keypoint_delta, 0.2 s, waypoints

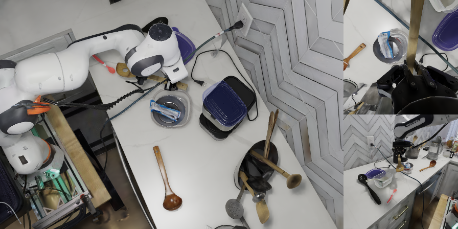R 18 1212 507, 15 99 -7, 31 2 95, 26. Camera 1366, 0 95 30, 100 0 0

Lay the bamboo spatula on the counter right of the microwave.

R483491531502503535483501487
